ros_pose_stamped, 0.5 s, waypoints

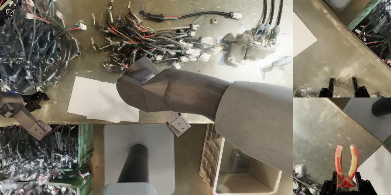R 349 -82 91, -3 -8 -100, -59 81 -4, 39. L 331 348 13, 0 0 -100, -69 73 0, 38. Camera 316 -66 699, 4 1 -100, -2 -100 -1
right_pose: {position: {x: 0.3493, y: -0.0823, z: 0.0913}, orientation: {x: 0.310, y: -0.950, z: 0.032, w: 0.027}}
right_gripper: {position: 0.0388}
left_pose: {position: {x: 0.3314, y: 0.3481, z: 0.0126}, orientation: {x: -0.369, y: 0.929, z: 0.002, w: 0.001}}
left_gripper: {position: 0.0382}

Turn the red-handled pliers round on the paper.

right_pose: {position: {x: 0.3613, y: -0.0324, z: 0.1040}, orientation: {x: 0.021, y: -1.000, z: 0.013, w: 0.003}}
right_gripper: {position: 0.0227}
left_pose: {position: {x: 0.3311, y: 0.3487, z: 0.0128}, orientation: {x: -0.369, y: 0.929, z: 0.002, w: 0.001}}
left_gripper: {position: 0.0370}
